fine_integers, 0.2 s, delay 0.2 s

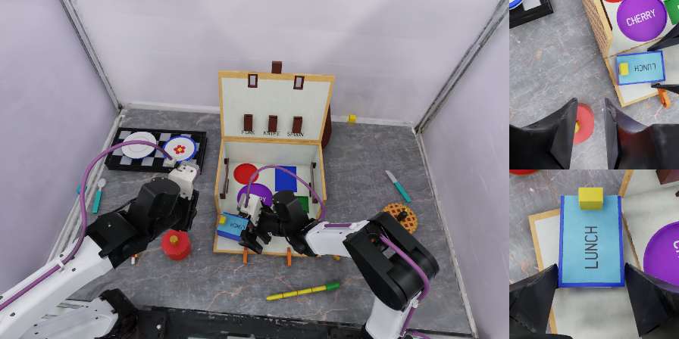R 269 31 36, 18 84 -51, 98 -21 0, 77. L 251 172 182, 74 -23 -64, -30 -95 -1, 29. Camera -83 -12 884, 55 3 -83, 8 -100 2
26928,3109,3588,-17843,-14452,-10193,7651,25094,17158,18220,27065,-4311,12748,2906

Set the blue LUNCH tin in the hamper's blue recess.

26663,1842,7501,-17845,-14501,-10061,7728,25075,17171,18200,27070,-4313,12742,2872
